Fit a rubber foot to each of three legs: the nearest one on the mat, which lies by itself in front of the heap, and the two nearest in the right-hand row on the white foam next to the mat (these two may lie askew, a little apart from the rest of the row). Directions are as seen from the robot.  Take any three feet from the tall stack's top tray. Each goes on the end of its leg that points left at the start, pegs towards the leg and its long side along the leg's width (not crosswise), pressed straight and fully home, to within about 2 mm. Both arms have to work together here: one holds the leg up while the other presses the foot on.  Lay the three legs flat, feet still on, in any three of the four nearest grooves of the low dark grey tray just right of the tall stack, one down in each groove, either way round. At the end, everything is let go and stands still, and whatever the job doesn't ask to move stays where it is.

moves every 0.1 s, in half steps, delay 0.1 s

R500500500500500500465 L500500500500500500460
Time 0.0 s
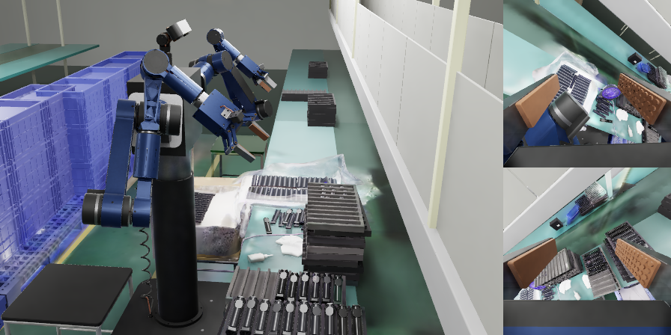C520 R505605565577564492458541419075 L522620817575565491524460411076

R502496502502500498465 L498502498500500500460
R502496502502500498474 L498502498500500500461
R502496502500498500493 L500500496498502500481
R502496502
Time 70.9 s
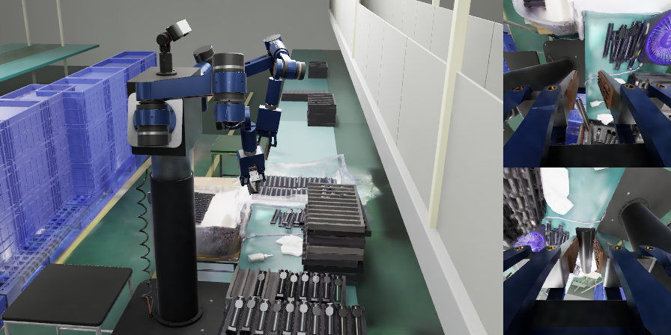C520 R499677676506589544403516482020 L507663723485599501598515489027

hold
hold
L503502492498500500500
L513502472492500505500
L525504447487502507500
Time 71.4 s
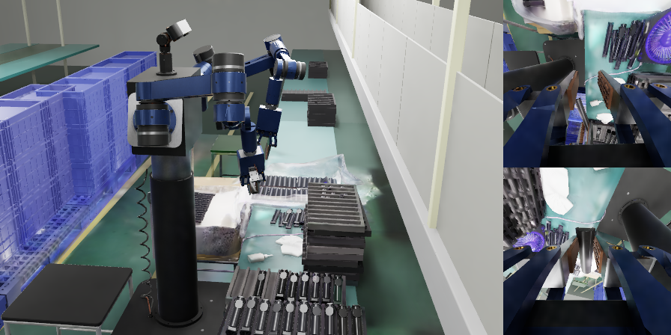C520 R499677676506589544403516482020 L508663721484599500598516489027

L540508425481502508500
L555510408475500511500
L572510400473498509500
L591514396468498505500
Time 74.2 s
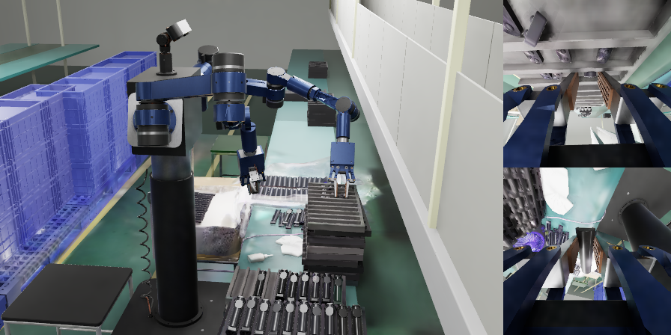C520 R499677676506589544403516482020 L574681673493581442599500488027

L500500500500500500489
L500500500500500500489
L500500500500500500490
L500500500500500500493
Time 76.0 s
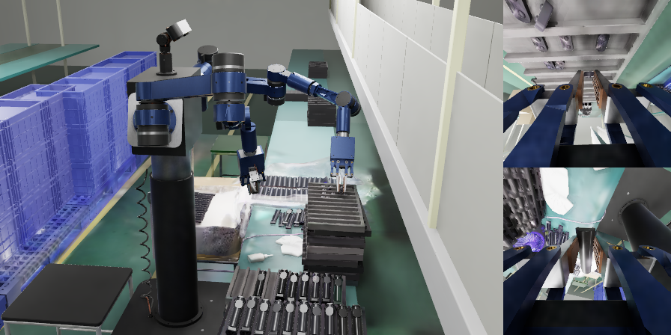C520 R499677676506589544403516482020 L574675673493581442599500488013

hold
hold
hold
L498500502
L491498509500498504500
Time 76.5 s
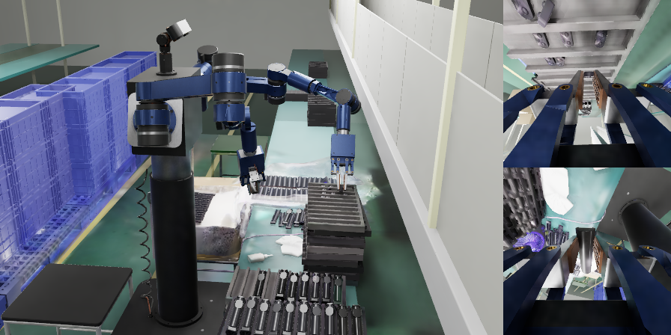C520 R499677676506589544403516482020 L574674673493581442599500488013

L484496520501496506500
L477494529503496506500
L468492538503494508500
L458490543503492510500
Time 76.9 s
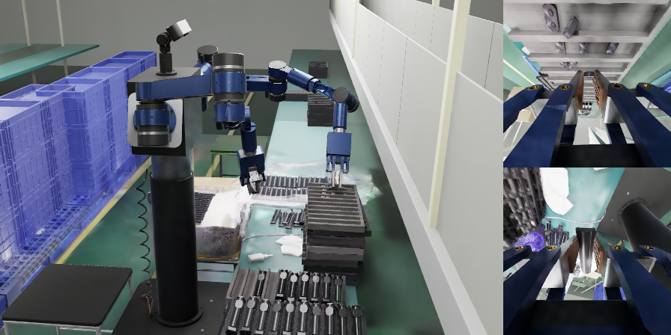C520 R499677676506589544403516482020 L569673677491581442599505491013

L451488551503494510500
L443486554503494510500
L437486555503492510500
L437488553503492510500
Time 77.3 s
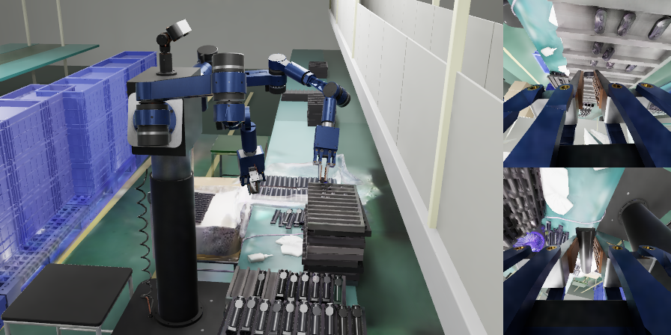C520 R499677676506589544403516482020 L558670688487582444599513497013

L435488553503494508500
L436490545503494508500
L444492536503496508500
L459492529
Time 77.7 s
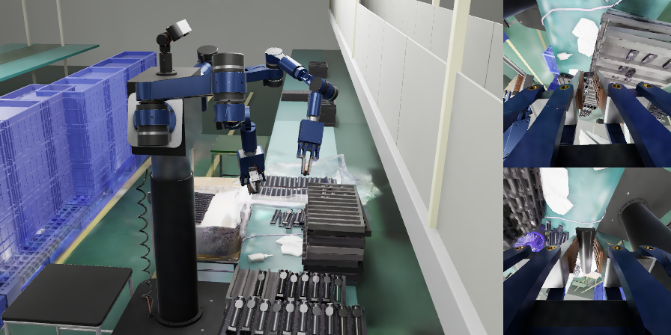C520 R499677676506589544403516482020 L544668698485582445598520502013

L476496517500498502500
L493498507
hold
hold
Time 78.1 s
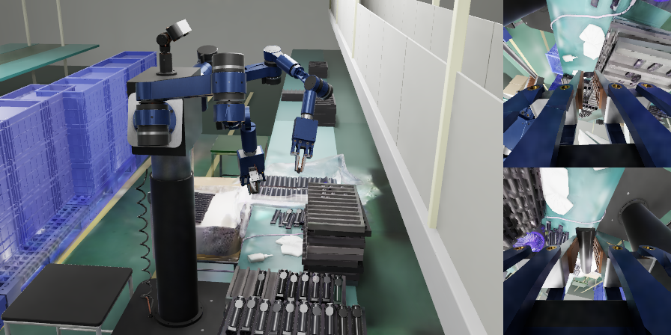C520 R499677676506589544403516482020 L540667701484582445598521503013

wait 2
L489502513500498502500
L461506548503492510500
L430506584506488517500
L406506602506484521500
L392504600507484523500
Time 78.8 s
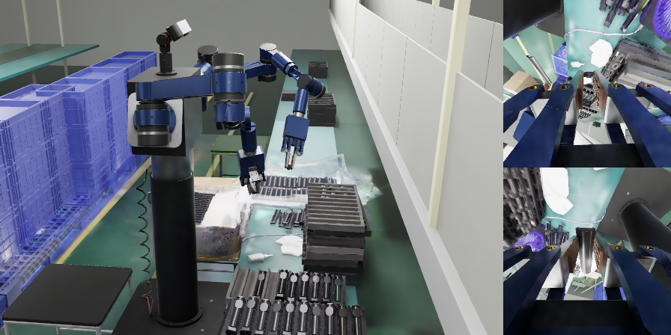C520 R499677676506589544403516482020 L529668713480582446595530511013

L406502582506486519500
L439500551503490512500
L476498521
L496500504
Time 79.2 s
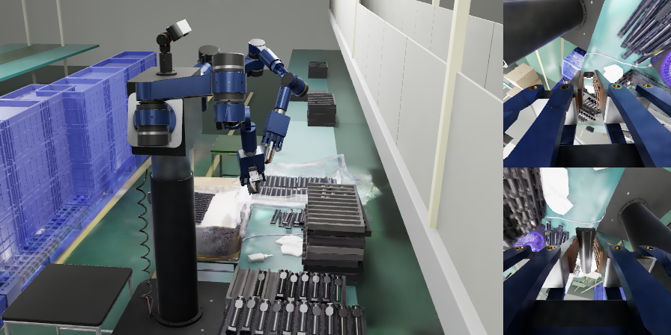C520 R499677676506589544403516482020 L512668728475581447589540520013

hold
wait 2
R511496507499494492490
R539480522495476472490
R567458545489454449490
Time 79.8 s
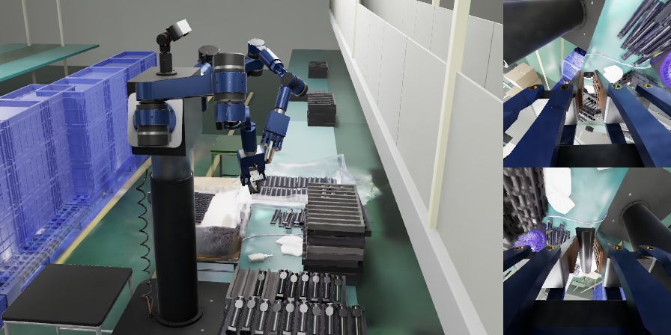C520 R501677677509589544405521477020 L512668728475581447589540520013

R588432571484442429490
R590408591481436420490
R579392600479438418490
R559388600482446425490
